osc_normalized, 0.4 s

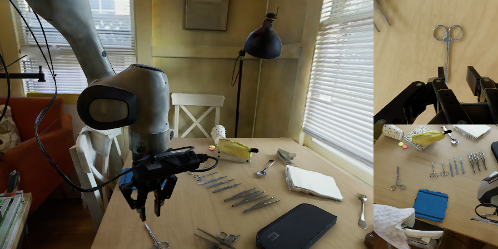R 397 -108 70, 0 1 -100, -100 -7 0, 31. Camera 252 -579 432, 43 86 -27, 90 -44 3

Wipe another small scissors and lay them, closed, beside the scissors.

[0.001, 0.002, -0.157, 0.000, 0.000, 0.000, 0.27]
